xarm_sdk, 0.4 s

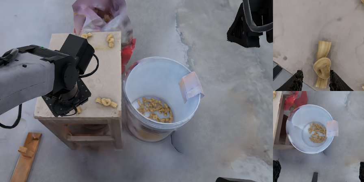R 277 -266 311, 49 3 -87, 3 -100 -1, 94. L 303 123 32, 19 14 -97, 52 -86 -2, 34. Camera 54 0 553, 46 -12 -88, -13 -99 7
right.set_servo_cartesian([276.6, -265.9, 310.7, -179.1, -29.3, 1.4])
right.set_gripper_position(850)
left.set_servo_cartesian([302.6, 123.4, 32.2, -178.9, -13.6, 30.8])
left.set_gripper_position(308)

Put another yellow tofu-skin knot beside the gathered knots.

right.set_servo_cartesian([276.5, -265.8, 310.8, -179.1, -29.4, 1.4])
left.set_servo_cartesian([308.5, 120.6, 16.1, -180.0, -13.9, 31.1])
